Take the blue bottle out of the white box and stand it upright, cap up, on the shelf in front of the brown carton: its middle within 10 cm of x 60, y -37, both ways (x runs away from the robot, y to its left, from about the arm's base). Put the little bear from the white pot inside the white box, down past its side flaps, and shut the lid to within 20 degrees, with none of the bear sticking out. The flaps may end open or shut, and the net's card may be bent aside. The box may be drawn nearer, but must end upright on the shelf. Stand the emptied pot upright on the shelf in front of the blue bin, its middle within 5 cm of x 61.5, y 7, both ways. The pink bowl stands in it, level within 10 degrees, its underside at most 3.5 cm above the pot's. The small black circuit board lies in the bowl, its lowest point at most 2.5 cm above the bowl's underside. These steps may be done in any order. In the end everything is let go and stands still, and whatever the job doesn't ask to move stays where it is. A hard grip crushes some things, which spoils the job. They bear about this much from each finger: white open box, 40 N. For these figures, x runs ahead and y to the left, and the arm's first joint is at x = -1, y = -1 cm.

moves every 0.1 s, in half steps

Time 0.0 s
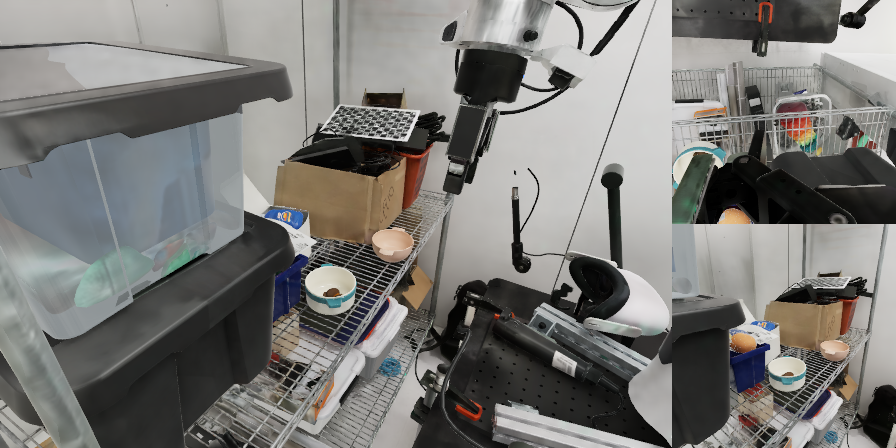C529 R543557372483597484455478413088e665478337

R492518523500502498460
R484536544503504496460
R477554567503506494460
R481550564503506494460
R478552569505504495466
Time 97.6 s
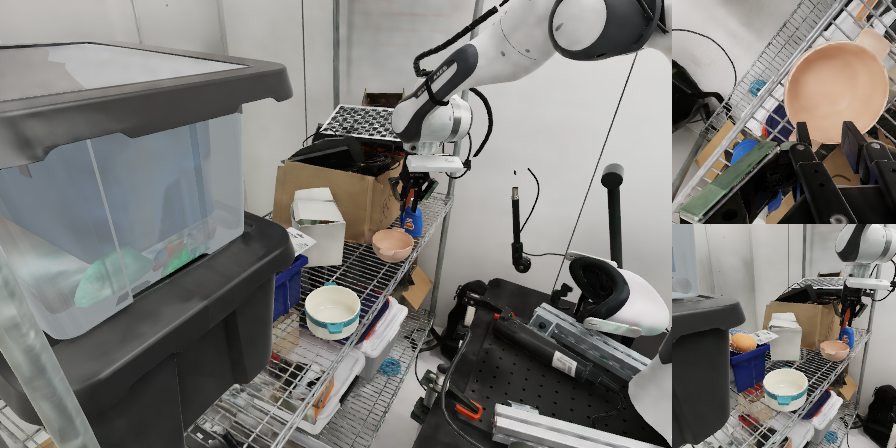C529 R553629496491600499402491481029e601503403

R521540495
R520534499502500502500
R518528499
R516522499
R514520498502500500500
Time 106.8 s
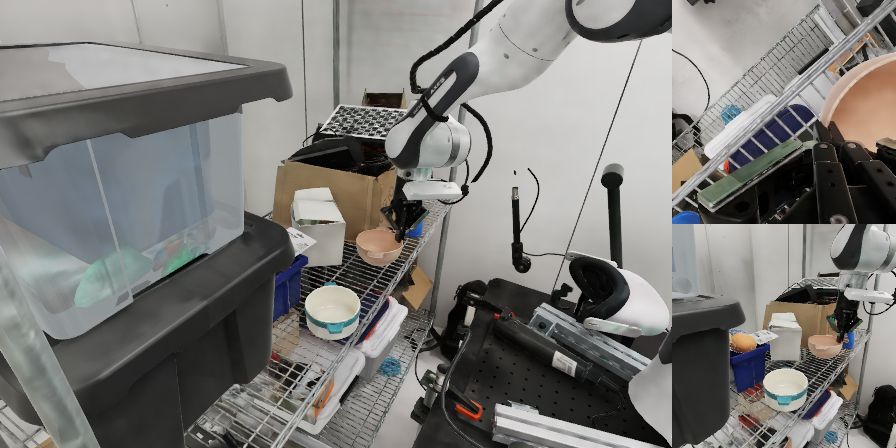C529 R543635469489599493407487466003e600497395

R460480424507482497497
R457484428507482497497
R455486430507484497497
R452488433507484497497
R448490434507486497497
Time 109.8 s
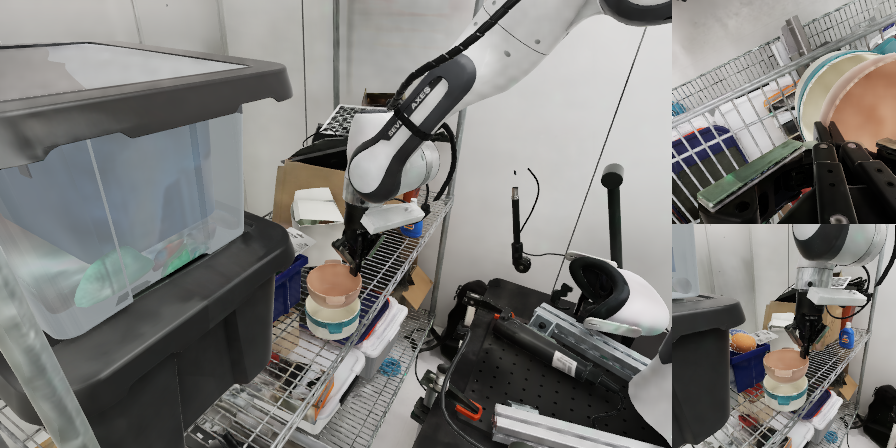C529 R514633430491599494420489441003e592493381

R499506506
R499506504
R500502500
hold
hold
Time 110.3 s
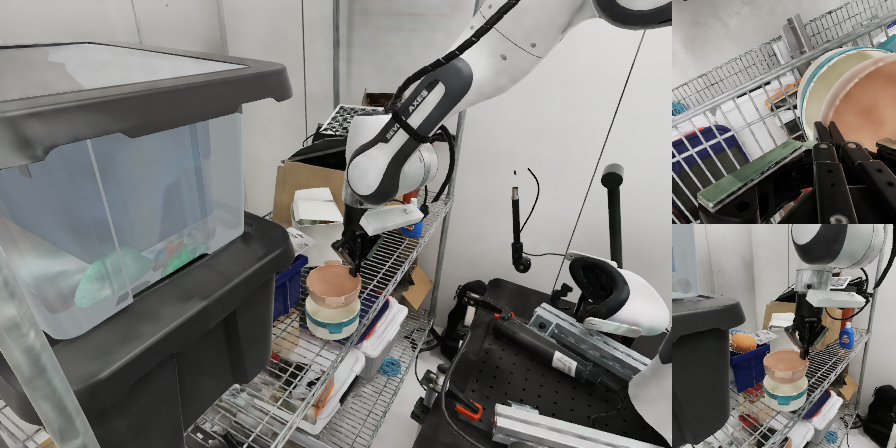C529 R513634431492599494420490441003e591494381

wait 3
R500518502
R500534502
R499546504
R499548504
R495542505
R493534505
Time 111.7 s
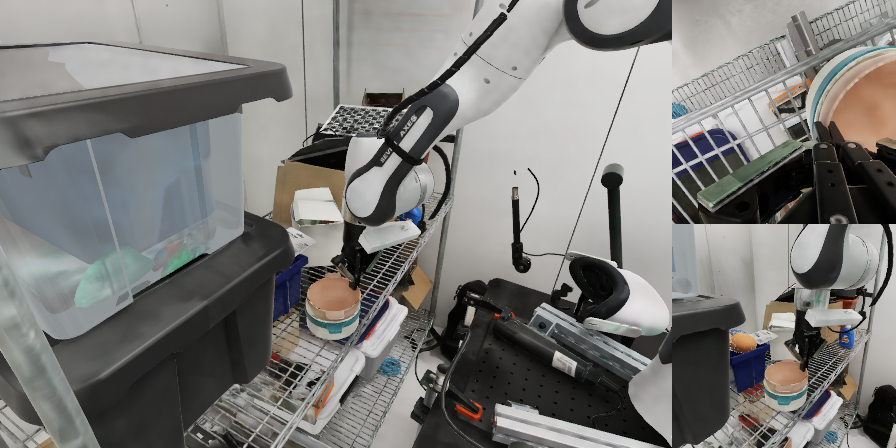C529 R514644432492600495420491441003e587499384

R494516499
R496512497
R496508497
R496506497
R497504495
R497504495
R496504497
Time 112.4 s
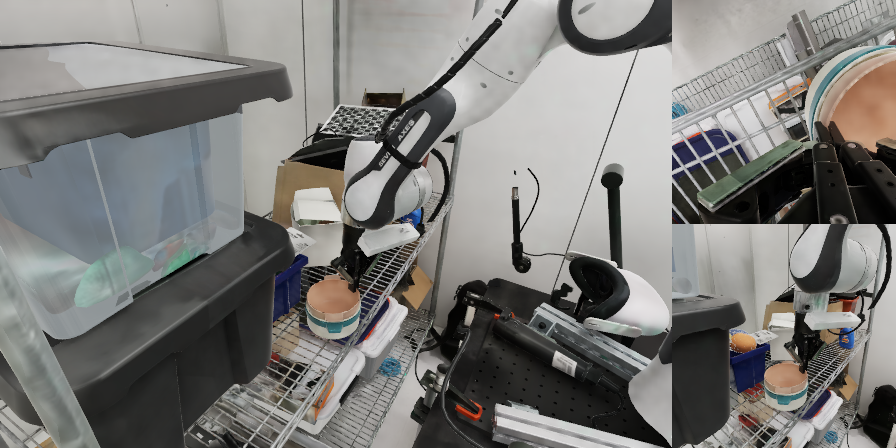C529 R513645432492600495420491441003e586500385

R498502498
hold
hold
hold
hold
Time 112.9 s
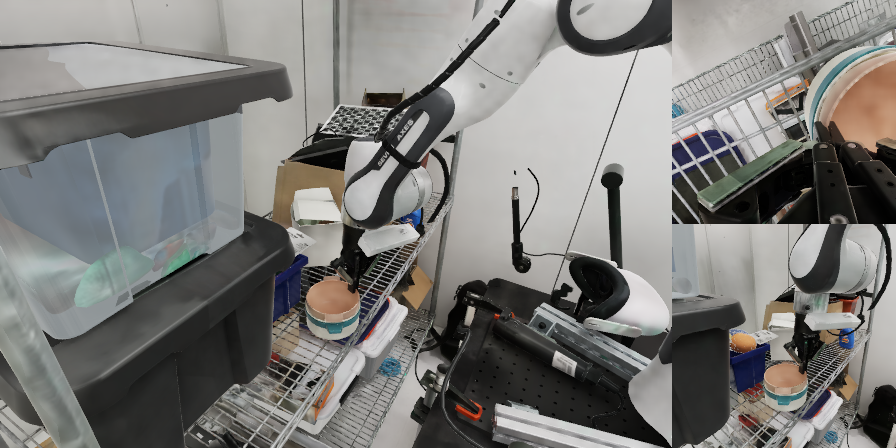C529 R513646432492599494420490441003e586501385

hold
hold
hold
R500500498500500500539
R500500500500500500539
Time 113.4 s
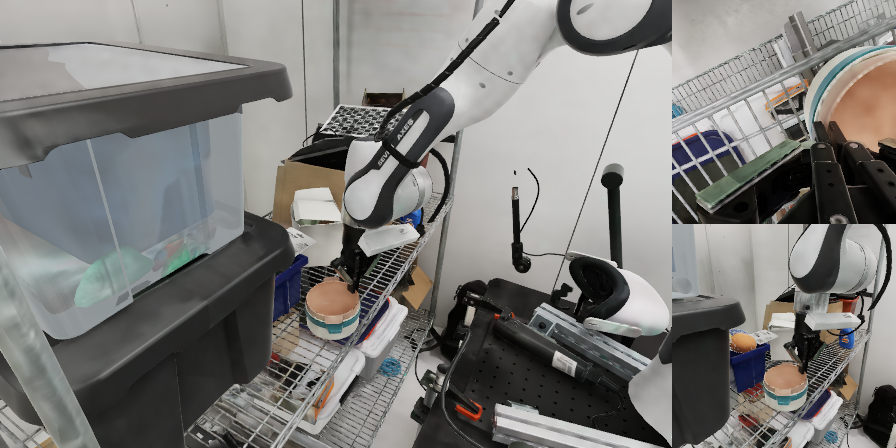C529 R513646432492599494420490441010e586501385

R500500500500500500536
R500500500500500500526
R500500500500500500517
R500500500500500500507
hold
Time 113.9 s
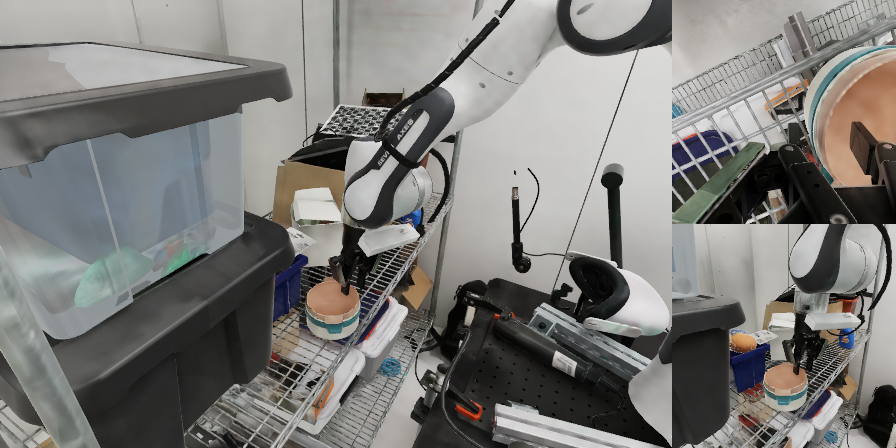C529 R513646432491599494420489441042e587500385

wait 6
R502458490
R503418480502502500500
R510410453506504499500
R523414423509506497500
R535432400511510494500
R545450390515510492500
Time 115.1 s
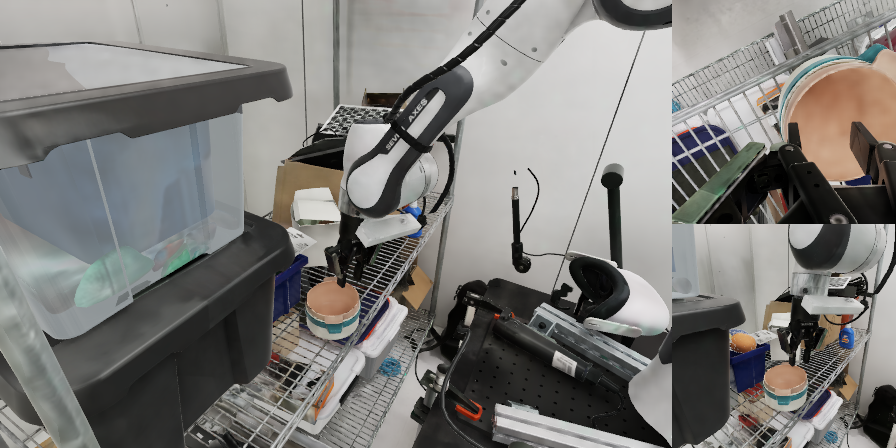C529 R511635424490599497420490441042e590493378

R548458395517512495500
R547464404517512495500
R544470430515510496500
R540470444512508498500
R536472453512508500500
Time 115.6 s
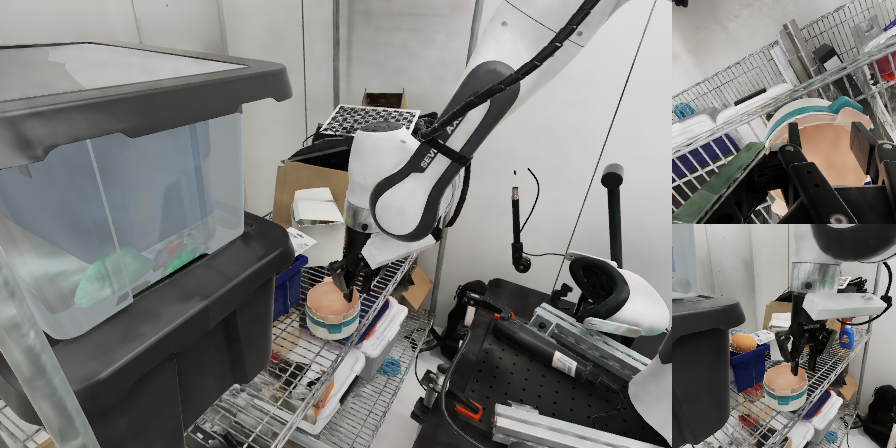C529 R514631409492600504417495444042e594487368

R534474457510508500500
R529476458510508500500
R526476464508506499500
R523478469508506499500
R523480473508506499500
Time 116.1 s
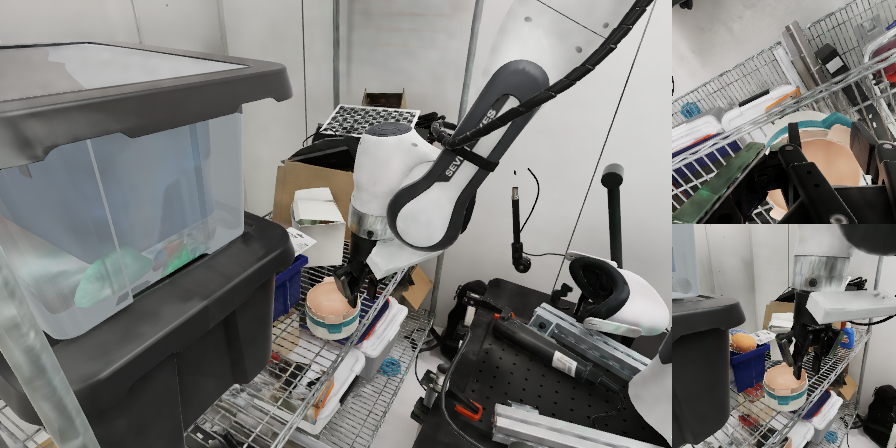C529 R516629403492599508416498445042e597484364

R522480475508506499500
R522482475506506499500
R520482475506506501500
R519484483504504501500
R518484487
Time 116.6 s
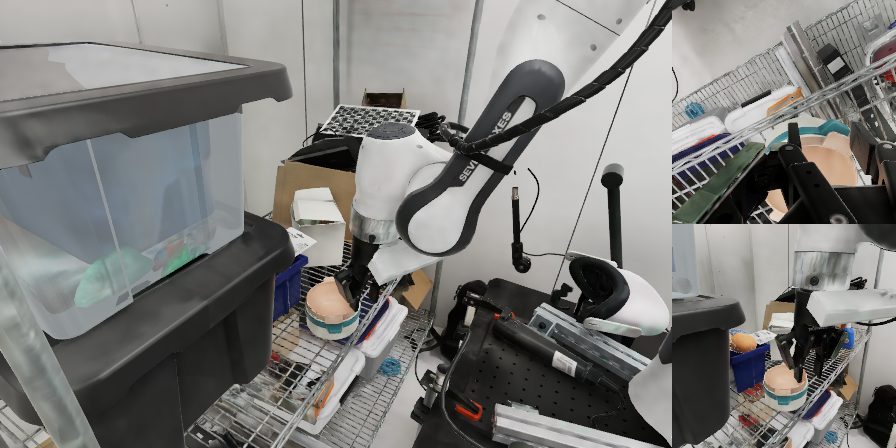C529 R517628400493599510416499446042e598483362

R517486493
R517486495
R517488495
R515488492
R513488492
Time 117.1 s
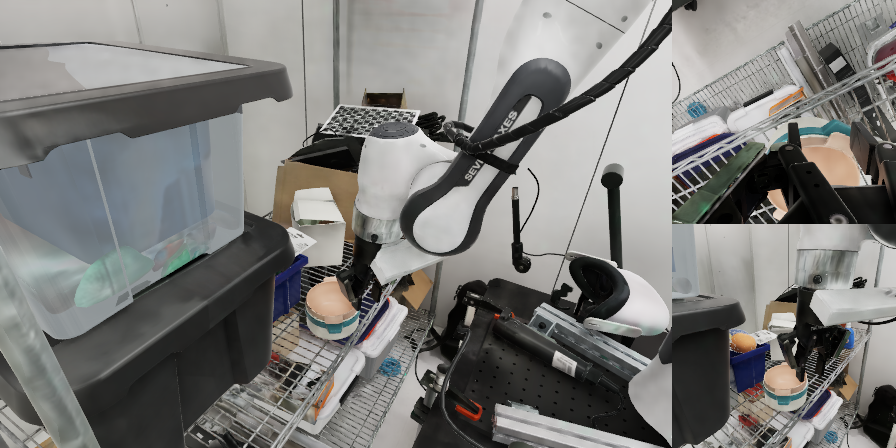C529 R518628400493599511415499447042e599483361

R509490493
R505494497
hold
hold
R498504502
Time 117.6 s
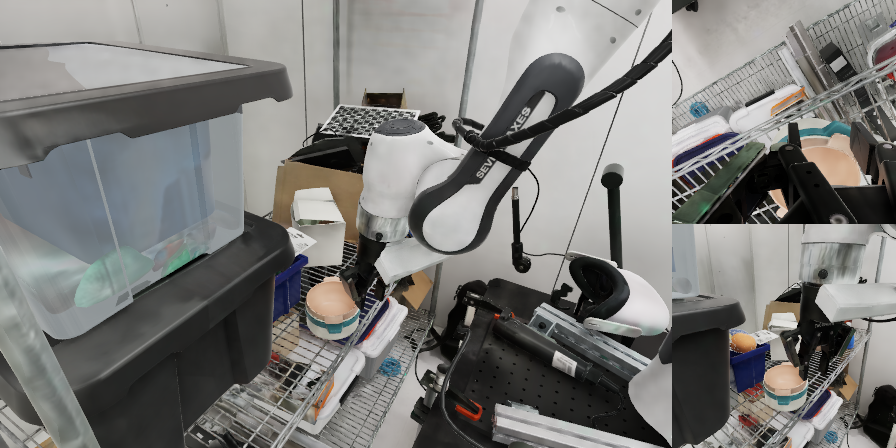C529 R519626399492599511415499448042e601481361

R498504502
R498504502
R498504502
R498504502
R498504502
R498504502
R498504502
R498504502
R498504502
R498504502
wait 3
R488500498502498500500e494504499
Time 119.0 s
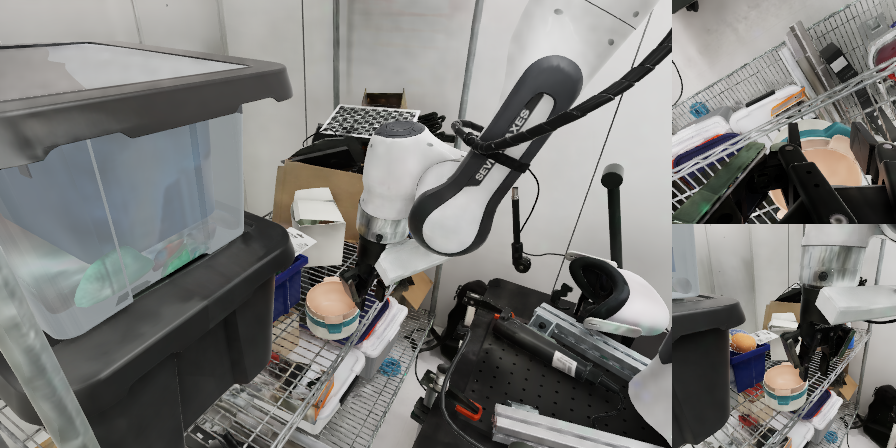C529 R519627399493599511415500447042e600482361

R466506484504494499500e480512501
R433518462508490499500e457524501
R396534432510484500500e433540503
R366550402510480500500e412558507
R346564379508478503500e396574513
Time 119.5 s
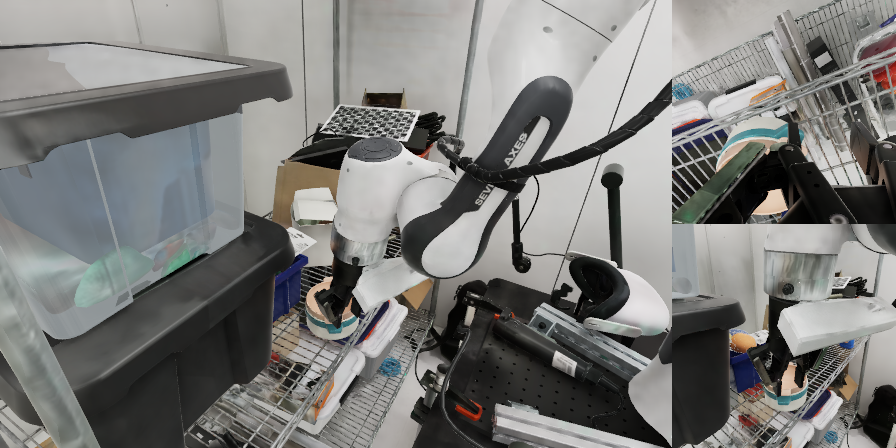C529 R505630387490598516421502439042e593486360

R337572361505480507500e391588518
R335572348502482511500e393598522
R340566343498486514500e400602526
R349554349495490517500e412600528
R366538368493496519500e428592528
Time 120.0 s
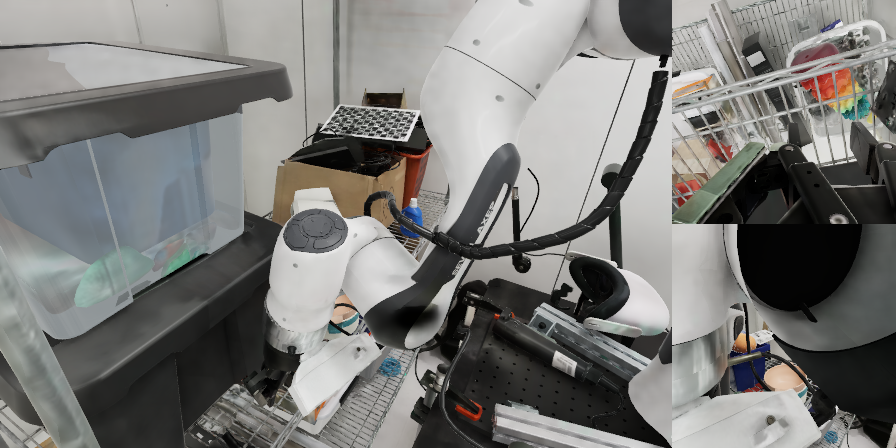C529 R478641356478596515431495428042e577501362

R390524396491500517500e445578527
R420514434492502513500e461558524
R448506471495504507500e477538518
R470502495
R485498504
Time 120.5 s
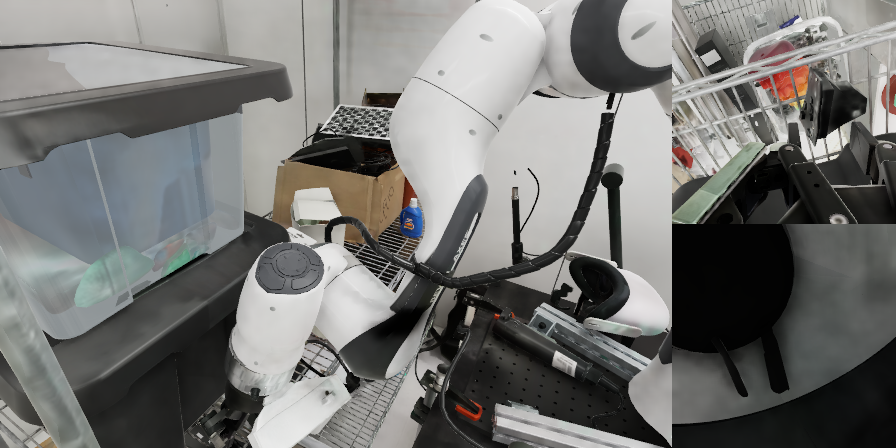C529 R466644344471595511432487428042e570509364

R493496505
R496496501
R498496502
hold
hold
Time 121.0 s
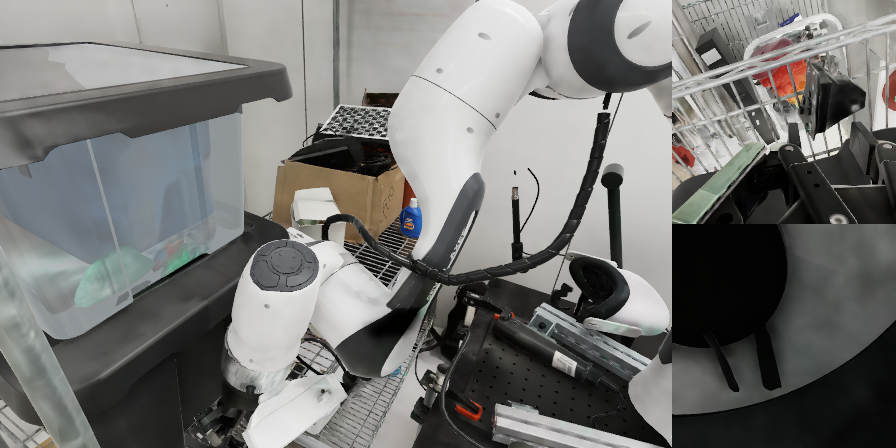C529 R466643345471595511431488429042e570510365

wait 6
R497518495
R495534493
R495544491500498500500
R492546488
R489534490
